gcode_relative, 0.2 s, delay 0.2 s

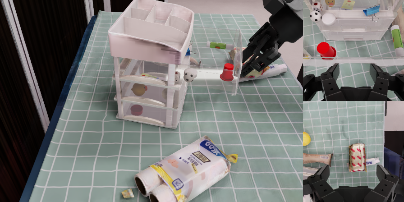R 339 -247 324, 4 -1 -100, -100 -1 -4, 85. L 394 42 148, 53 -9 -84, -16 -99 0, 56. Camera 570 629 497, 5 -77 -63, -100 -8 1

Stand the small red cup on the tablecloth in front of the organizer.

T2 G91 G1 X0.0 Y0.0 Z0.0 A0.0 B0.0 C0.3 S46.4
